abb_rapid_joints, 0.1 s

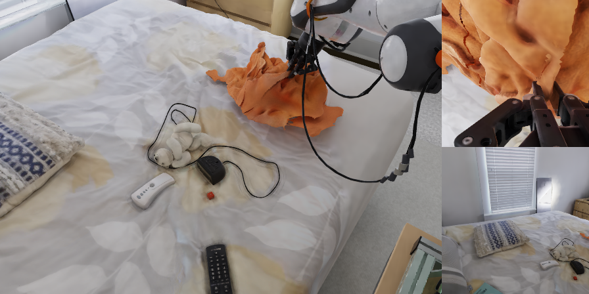R joints -41 50 -4 -73 26 132 -130, 618 -511 183, 35 7 -94, -89 35 -30, 15. Camera 217 391 847, 42 -55 -73, -80 -61 0
MoveAbsJ [-40.6,49.6,-4.1,-73.2,26.5,131.9,-130.3], vmax, fine, tool0;
g_MoveTo 15.5;

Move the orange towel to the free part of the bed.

MoveAbsJ [-41.4,49.1,-3.4,-76.0,27.8,133.6,-131.5], vmax, fine, tool0;
g_MoveTo 0.4;
